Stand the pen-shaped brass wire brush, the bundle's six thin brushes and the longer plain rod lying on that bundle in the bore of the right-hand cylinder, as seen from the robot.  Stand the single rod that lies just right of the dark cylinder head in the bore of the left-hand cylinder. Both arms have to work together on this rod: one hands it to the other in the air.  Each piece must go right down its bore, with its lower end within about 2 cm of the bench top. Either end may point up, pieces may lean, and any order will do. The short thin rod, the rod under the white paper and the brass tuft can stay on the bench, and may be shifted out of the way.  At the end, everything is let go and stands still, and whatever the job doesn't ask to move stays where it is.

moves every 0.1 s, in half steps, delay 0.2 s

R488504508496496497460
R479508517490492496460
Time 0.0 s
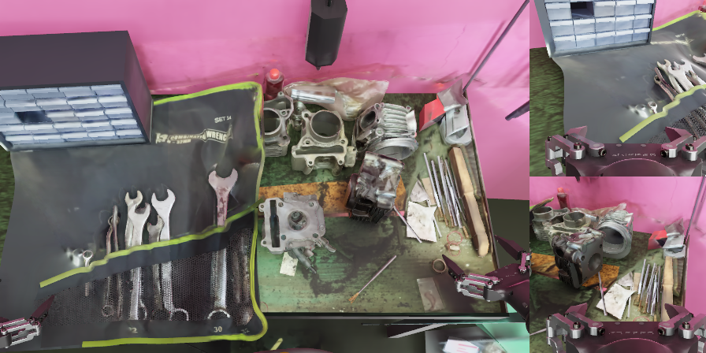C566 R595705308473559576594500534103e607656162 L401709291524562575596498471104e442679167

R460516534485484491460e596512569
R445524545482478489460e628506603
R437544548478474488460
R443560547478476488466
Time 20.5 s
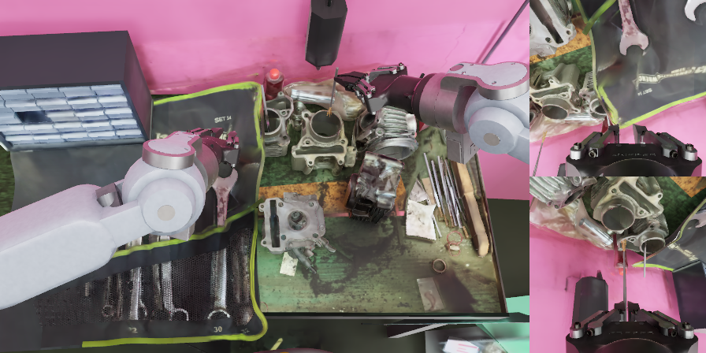C566 R534667371441556558429498430004e648606272 L490681352518572567404499527020e393630266

R502588502495500495497
R504586501495500495497
R502582502
R504576501496502497497
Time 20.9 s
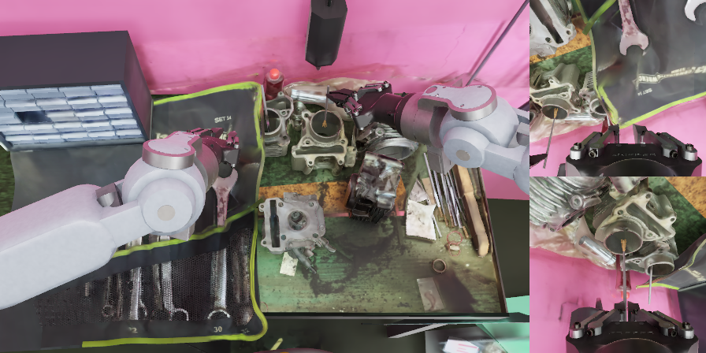C566 R533683372442558557430500429004e644610277 L490681352518572567404499527020e393630266

R506568501495502495497
R502548500
R504534503
R504520501
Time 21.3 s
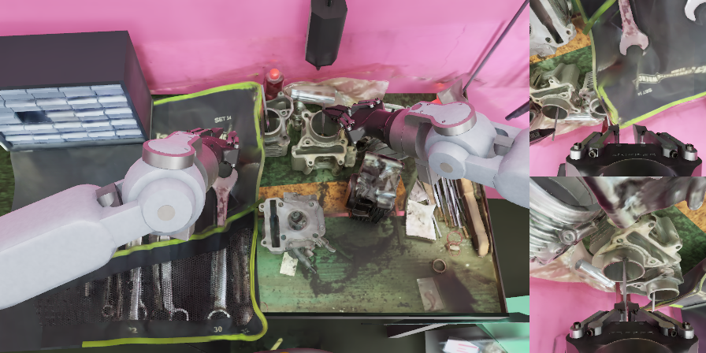C566 R533696372444561556429500429004e642613281 L490681352518572567404499527020e393630266

R502512500e495494505
R500506500e495492505
R502504502
R504500503
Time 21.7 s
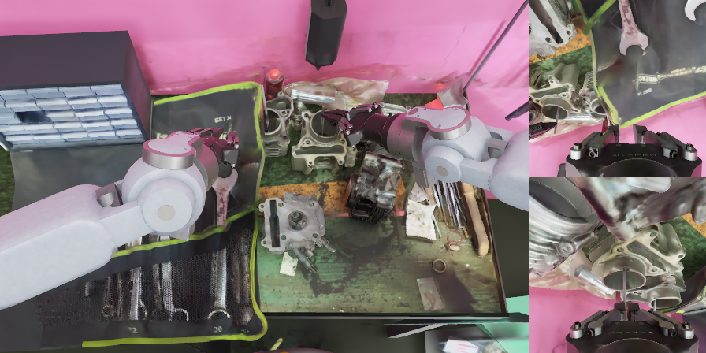C566 R533699372444561556429500429004e641613283 L490681352518572567404499527020e393630266

hold
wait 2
R502502500500500500514
R500500500500500500514
R500500500500500500511
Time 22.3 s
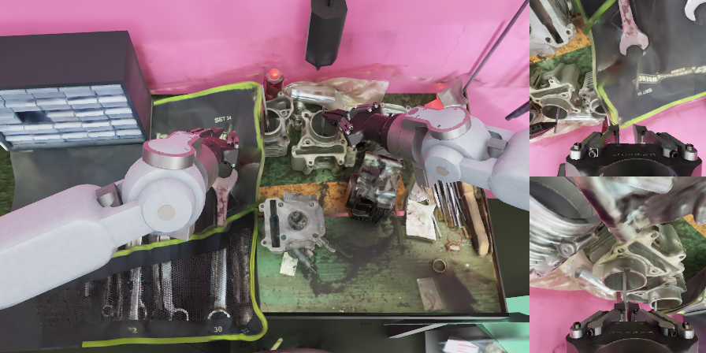C566 R533699372444561556429500429004e641613283 L490681352518572567404499527020e393630266

hold
hold
hold
hold
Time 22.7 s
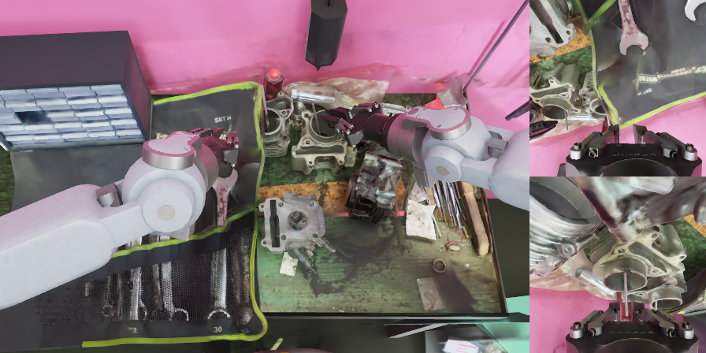C566 R533700372444561556429500429016e641613282 L490681352518572567404499527020e393630266

R508486491495506503500
R517470483491512507500
R530452469483524517500
R538446458477536526500
R544466457471548536500
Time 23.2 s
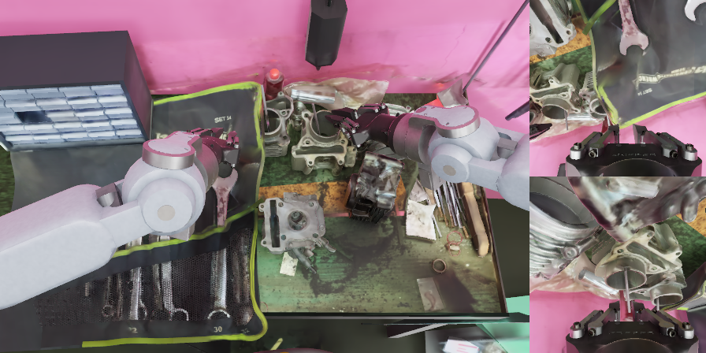C566 R537696370446562557424493435016e644612279 L490681352518572567404499527020e393630266

R540484458468556543500
R543500461466560545500
R543502461466560545500
R543500463466560545500
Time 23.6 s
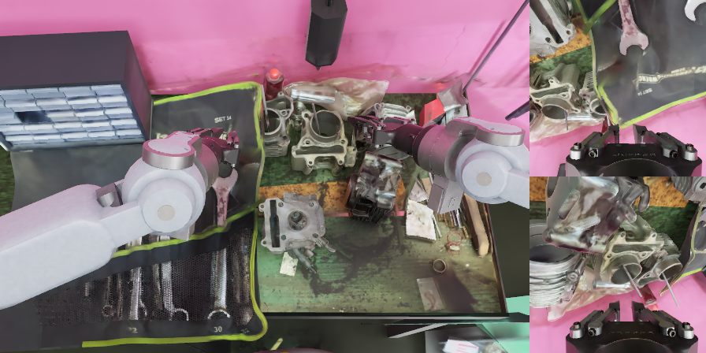C566 R547690363452561563413460472016e651613266 L490681352518572567404499527020e393630266

R543502461466560545500
R543502461466560545500
R545502461464560544500
R545504465468562545500
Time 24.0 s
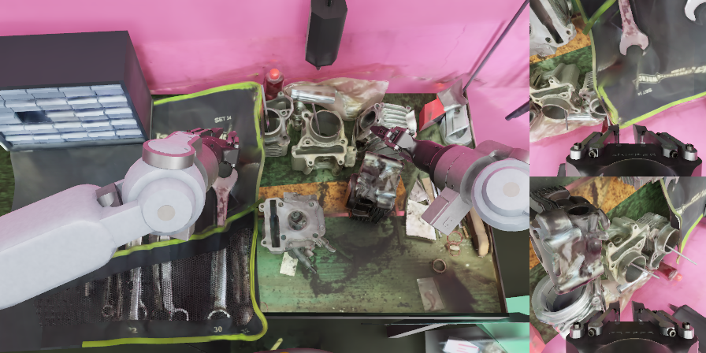C566 R557690357461563568430432523016e655614256 L490681352518572567404499527020e393630266

R544506467470562546500
R543516463472562546500
R544518467476562547500
R543528465478562547500
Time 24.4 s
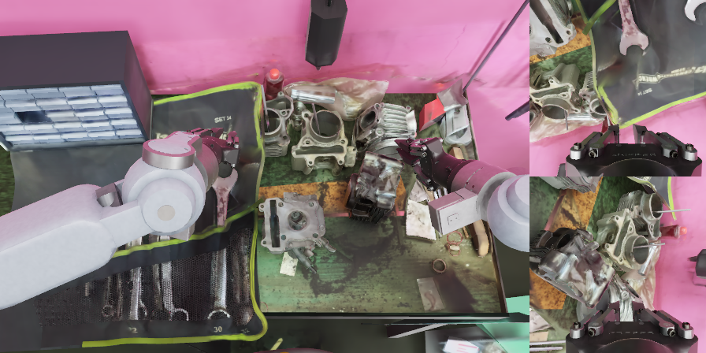C566 R567692350471567568476426563016e657614247 L490681352518572567404499527020e393630266

R547532465480564547500
R545538465482566548500
R545542463482566546500
R543542463482566546500
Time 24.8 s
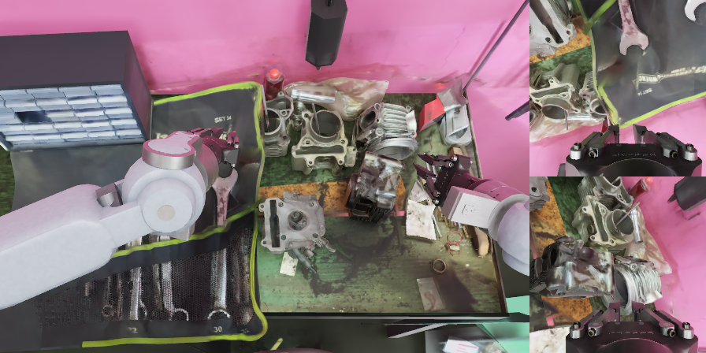C566 R576697344479569570534438571016e658613239 L490681352518572567404499527020e393630266

R545540465484566548500
R545540465484564548500
R547540465482566548500
R546552469485562542500
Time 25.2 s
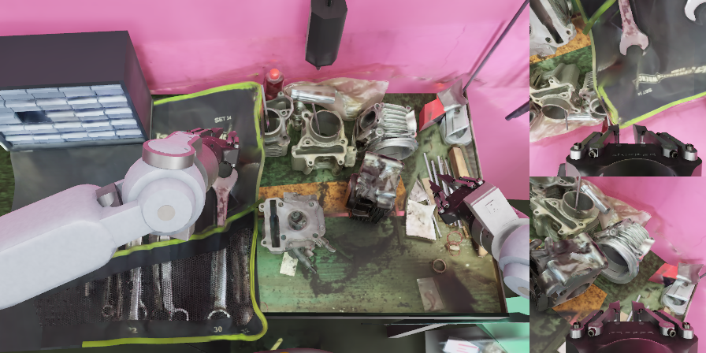C566 R586705338489572569581467548016e659612235 L490681352518572567404499527020e393630266

R546566471487556538500
R533572475490532523500
R520566487495510505500
R507550495
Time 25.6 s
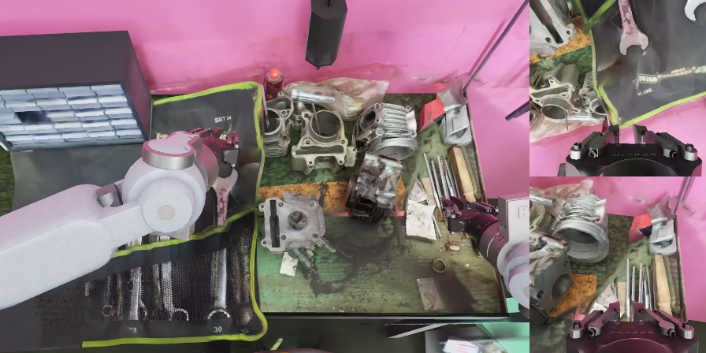C566 R594715332494576565599498512016e659612234 L490681352518572567404499527020e393630266

R505538495
R502518498
R501508496
hold
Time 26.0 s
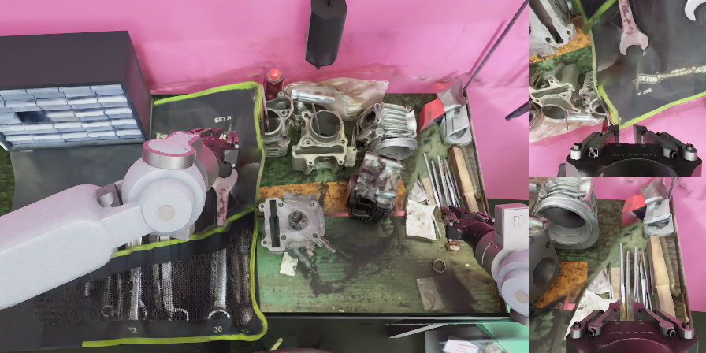C566 R596724331495577564600499510016e658613238 L490681352518572567404499527020e393630266

hold
R500510500
R500520500
R502526498
R501524496
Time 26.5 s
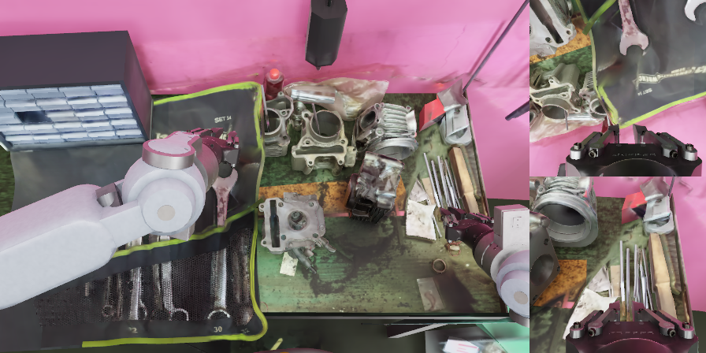C566 R596725331495577564600499510016e658614239 L490681352518572567404499527020e393630266

R501518496
R501512496
R501510496
R501512494
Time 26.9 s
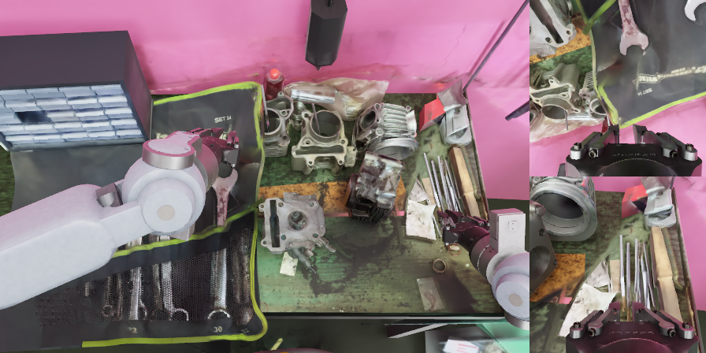C566 R596729331495576564600499510016e658615241 L490681352518572567404499527020e393630266

R501512492498500500484e498492512
R504510490498500500484e498492510
R508510491496500499491
R508510491496502499494
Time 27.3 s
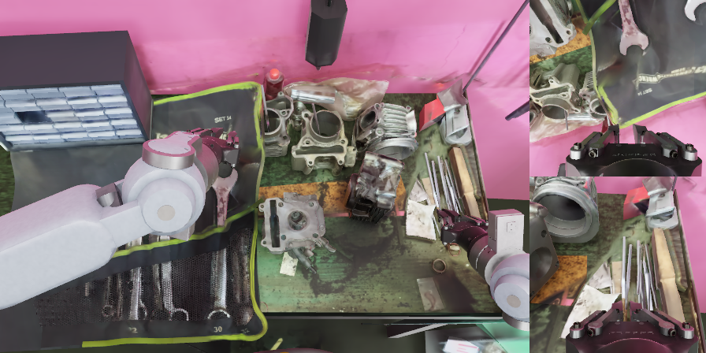C566 R595729331494576565599499510008e658615243 L490681352518572567404499527020e393630266

R506510491496502499494
R506510491496500499494
R506498491
R506488491
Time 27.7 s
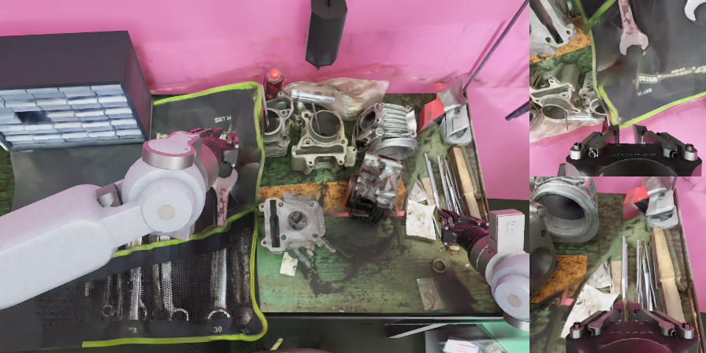C566 R595729331494576565599500510006e658614242 L490681352518572567404499527020e393630266

R503474494
R496462501
R493472503
R493488503
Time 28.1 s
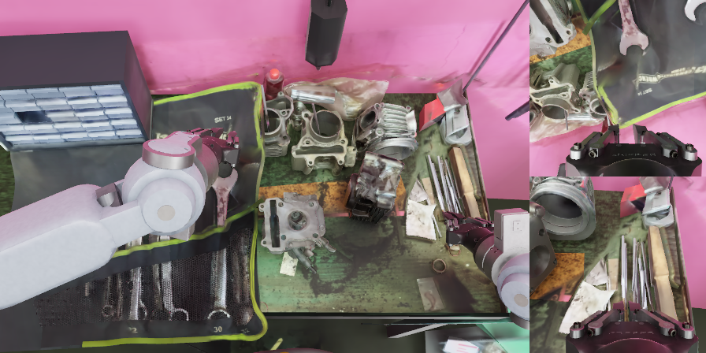C566 R597726329494577563599499510006e658613239 L490681352518572567404499527020e393630266

R498498502
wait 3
R500478498503496496494
R501460494503490494494
R498428489506482491494
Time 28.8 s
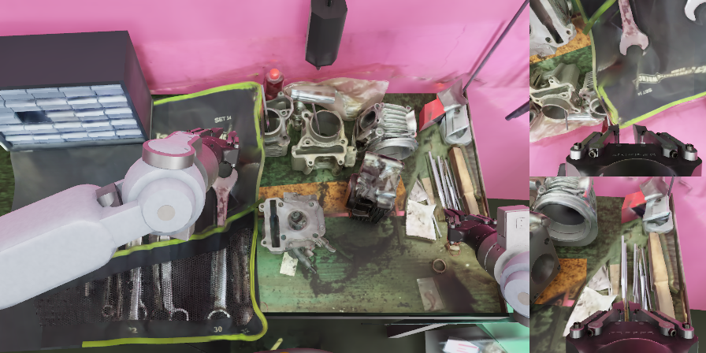C566 R597724330494577563599499511006e658613235 L490681352518572567404499527020e393630266

R500406488506476489494
R494382489509468483494
R493366493512460478494
R472370509518448469494e484504430
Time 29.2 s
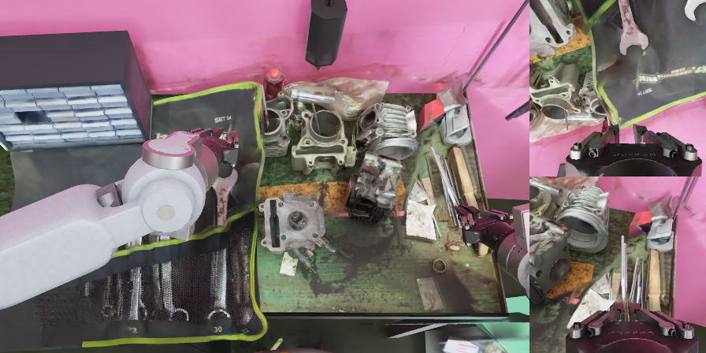C566 R597709327491576564596490525006e658612219 L490681352518572567404499527020e393630266

R459382525521440459494
R438410540520436455494
R430432551520436453494
R424448552520436453494
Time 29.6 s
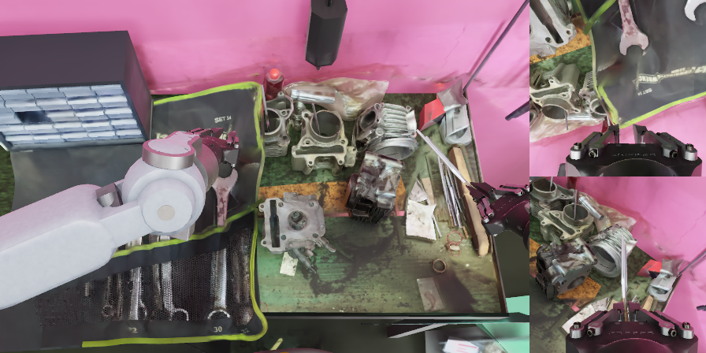C566 R592685330484572568574463557006e656612208 L490681352518572567404499527020e393630266

R430452555521438451494
R431452557521438451494
R429450557520436453494
R434454555522438453494
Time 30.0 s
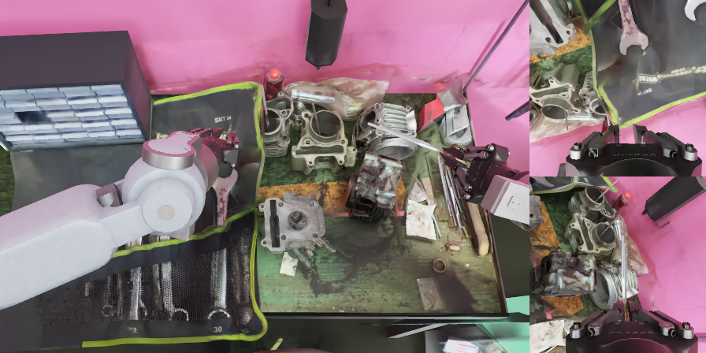C566 R577674340477568569523435572006e658612226 L490681352518572567404499527020e393630266

R436454556524438453494
R439462550524438453494
R444466551526438454494
R450476544526438454494
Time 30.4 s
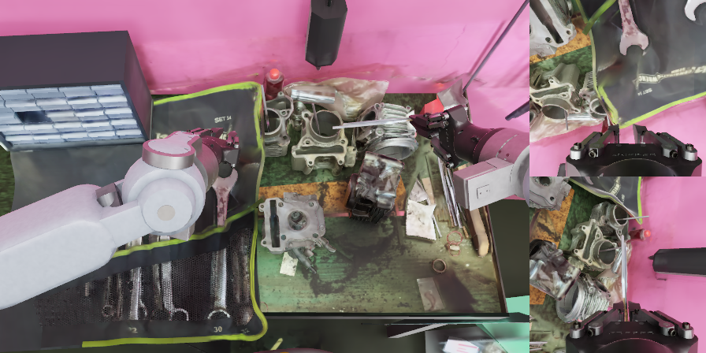C566 R563665351468567567467426558006e657613244 L490681352518572567404499527020e393630266

R452482540528438454494
R455488537528438456494
R457492535530438456494
R459494536530438456494
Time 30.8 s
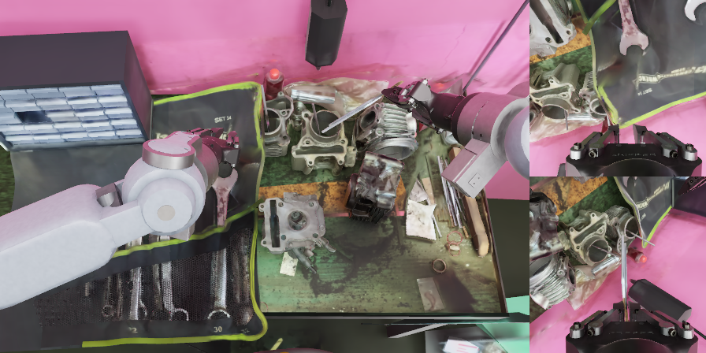C566 R552660359460566564424437517006e654612258 L490681352518572567404499527020e393630266

R458496531528438456494e477476549
R460494534530438458494e475472550
R462492534530438456494
R464516534526444458494
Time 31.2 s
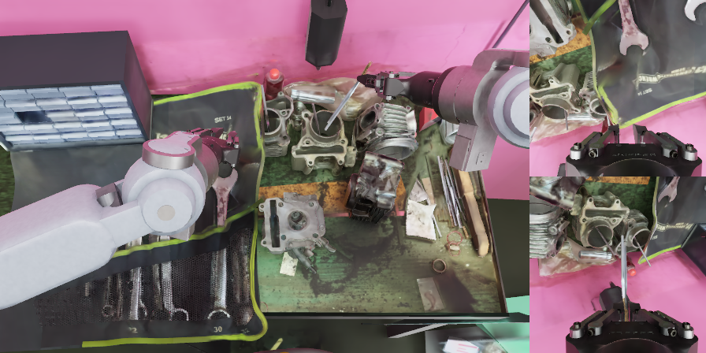C566 R542658365452566558412466466006e650609268 L490681352518572567404499527020e393630266

R462534532523448461494
R480566521510470477494e471476540
R494584511499492492494e479478525
R505588505497500493494
